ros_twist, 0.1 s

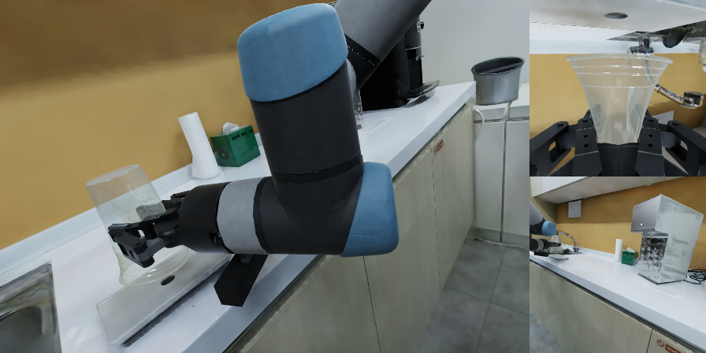R 556 415 121, 90 43 0, -43 90 0, 38. Camera 199 468 239, 75 -58 -33, -66 -70 -27

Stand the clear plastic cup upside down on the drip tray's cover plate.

twist: {linear: {x: 0.000, y: -0.002, z: -0.034}, angular: {x: 0.00, y: 0.00, z: 0.00}}
gripper: {position: 0.038}
